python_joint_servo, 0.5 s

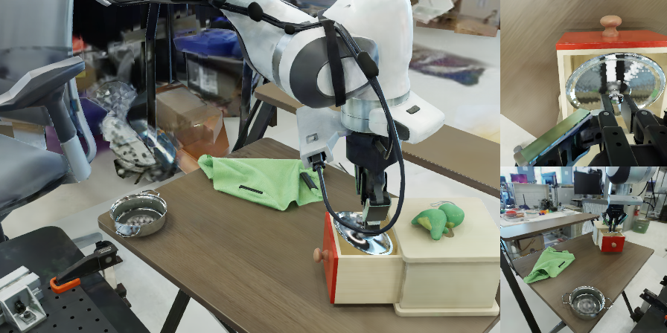R joints 8 38 -15 -103 10 145 24, 665 -77 114, 5 -4 -100, 58 82 0, 17. Camera 97 -582 649, 49 71 -51, 82 -57 0
arm.servo_j([0.133, 0.672, -0.260, -1.797, 0.178, 2.523, 0.417])
arm.gripper.move(0.017)

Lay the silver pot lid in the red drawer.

arm.servo_j([0.127, 0.761, -0.252, -1.769, 0.186, 2.624, 0.420])
arm.gripper.move(0.000)
